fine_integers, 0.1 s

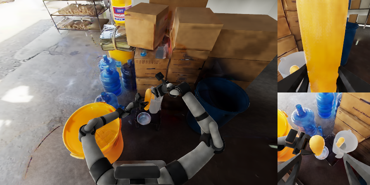R 503 -141 782, 60 47 -65, 62 -78 1, 80. L 536 -88 614, 41 -91 -6, -91 -41 -2, 42. Camera -94 -10 1414, 67 -1 -74, -3 -100 -1
50281,-14113,78204,-24778,-8746,-11540,8044,53553,-8841,61415,15581,-10334,14889,4169

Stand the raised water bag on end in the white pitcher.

50295,-14118,78209,-24765,-8746,-11555,8144,54499,-9974,61836,15472,-9442,15391,0
